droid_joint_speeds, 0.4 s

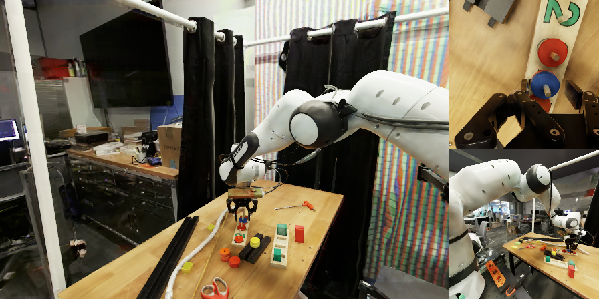R joints -4 59 -11 -76 13 134 26, 716 -160 36, 0 0 -100, 70 71 0, 49. Camera 108 480 561, 72 -65 -22, -68 -73 -5

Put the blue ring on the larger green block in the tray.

[0.00, 0.00, 0.00, 0.00, 0.00, 0.00, 0.00, 0.75]
